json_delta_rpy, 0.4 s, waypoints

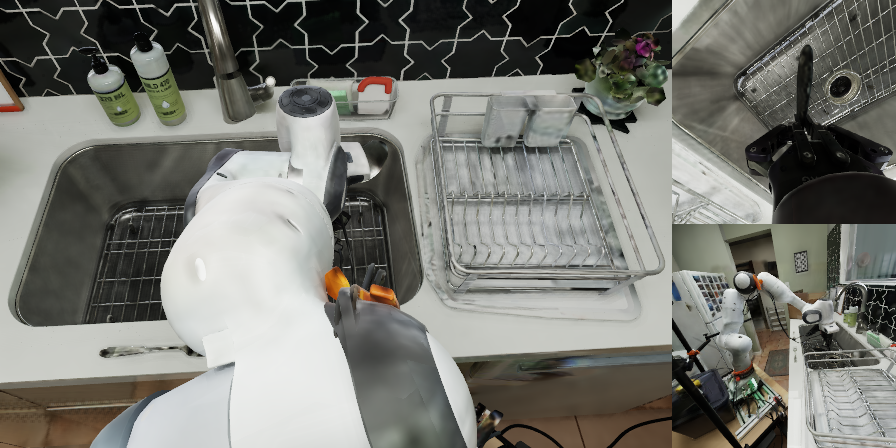R 473 -338 234, 4 -5 -100, 98 18 3, 15. Camera 134 -13 995, 35 -39 -85, -75 -66 -1

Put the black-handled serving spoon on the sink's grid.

{"arm": {"position": {"x": 29.2, "y": -10.2, "z": -131.5}, "rotation": {"roll": -0.4, "pitch": -1.3, "yaw": 1.3}, "grip": 0.00}}
